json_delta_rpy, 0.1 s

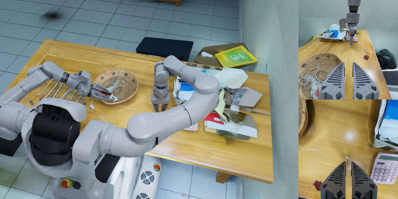R 457 -207 49, 1 -1 -100, 25 -97 1, 20. L 421 87 145, 16 -80 -58, -98 -20 1, 31. Camera -274 -334 1150, 58 15 -80, 25 -97 -1

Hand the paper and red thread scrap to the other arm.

{"right": {"position": {"x": 0.8, "y": 0.3, "z": 0.4}, "rotation": {"roll": 0.0, "pitch": -0.2, "yaw": 0.0}}, "left": {"position": {"x": 2.4, "y": -1.1, "z": -0.4}, "rotation": {"roll": 0.3, "pitch": -0.3, "yaw": -0.7}, "grip": 0.27}}
